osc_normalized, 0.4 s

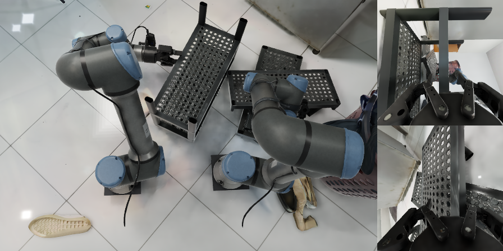R 328 -509 108, 57 -31 -76, -80 0 -60, 78. L 511 -41 196, -15 -99 0, 0 0 100, 70. Camera -123 -33 1273, 28 -3 -96, -4 -100 1

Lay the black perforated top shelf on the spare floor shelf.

[-0.130, 0.055, 0.008, 0.001, 0.007, 0.001, -0.80, 0.011, 0.090, -0.006, 0.000, 0.000, 0.000, -0.59]
